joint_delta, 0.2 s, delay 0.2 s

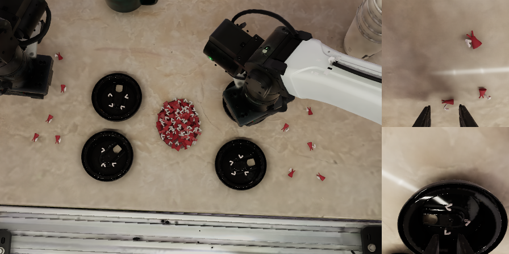R joints 49 115 80 -54 0 23, 241 -117 24, 1 0 -100, 45 -90 0, 21. L joints -24 102 63 -49 0 -17, 284 272 26, 2 -1 -100, -12 -99 1, 33. Camera 1 6 860, 24 -2 -97, -1 -100 1

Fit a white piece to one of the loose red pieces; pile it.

R496500497511493496499 L492500484516498502499
